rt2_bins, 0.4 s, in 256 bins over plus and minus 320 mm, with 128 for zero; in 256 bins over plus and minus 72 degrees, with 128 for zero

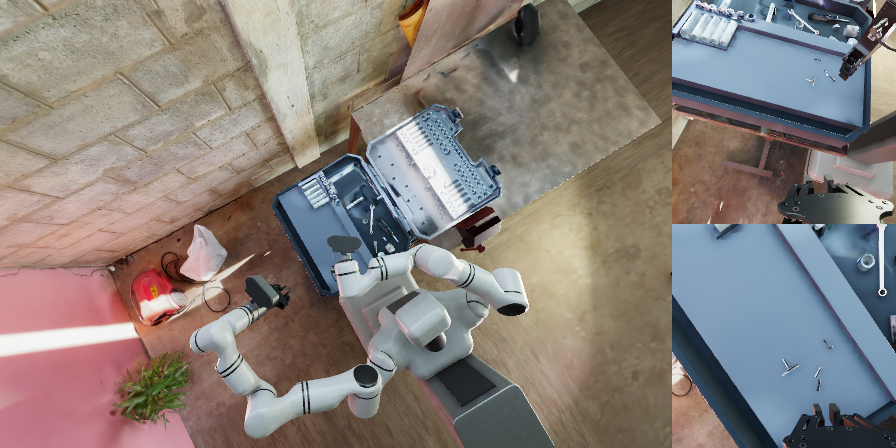R 272 115 88, 0 0 -100, -56 -83 0, 14. L 314 325 128, 1 -41 -91, -97 -24 10, 19. Camera 320 122 1086, 11 -6 -99, -51 -86 0

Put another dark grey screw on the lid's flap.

0 132 125 115 129 128 114 195 128 128 128 128 128 128 176
